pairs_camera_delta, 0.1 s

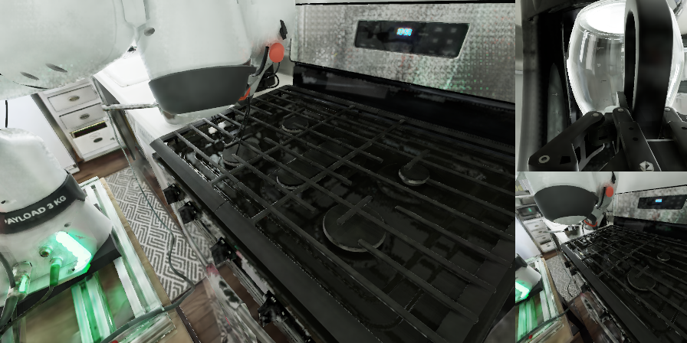R -100 -396 896, -2 -26 97, -99 14 2, 21. Camera 377, -13 -79 -60

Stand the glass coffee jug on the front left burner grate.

position x=-19 y=+13 z=-21 rotation rx=-0.7 ry=-1.5 rz=-1.0 grip=-21
